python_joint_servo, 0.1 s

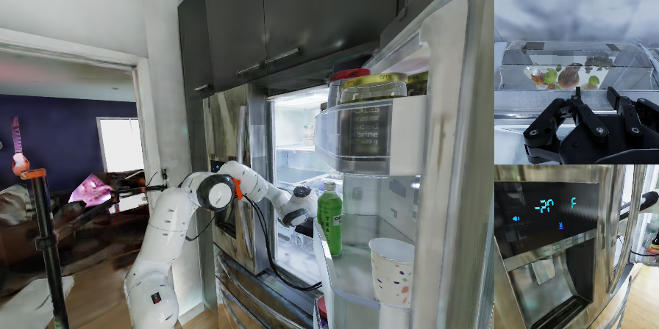R joints 0 20 -4 -106 30 164 -36, 775 -57 164, 63 7 -77, -11 99 0, 49. Camera -75 -583 661, 59 79 -15, 80 -60 -4
arm.servo_j([0.003, 0.357, -0.071, -1.852, 0.517, 2.869, -0.620])
arm.gripper.move(0.049)

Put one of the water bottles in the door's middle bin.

arm.servo_j([-0.011, 0.398, -0.053, -1.796, 0.523, 2.878, -0.623])
